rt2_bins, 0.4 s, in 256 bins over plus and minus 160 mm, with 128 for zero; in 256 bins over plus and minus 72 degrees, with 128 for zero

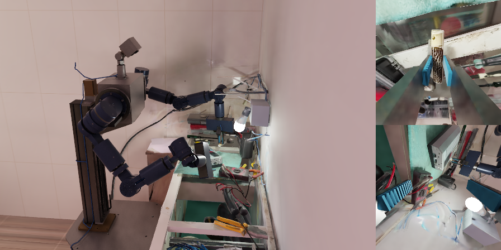R 490 -227 122, 28 87 -39, -20 46 87, 92. L 533 198 43, 8 15 -99, -96 27 -4, 18. Camera 526 -1714 845, -10 93 -34, 99 10 0

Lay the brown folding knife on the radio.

0 128 128 128 128 128 128 0 128 126 130 127 128 127 255
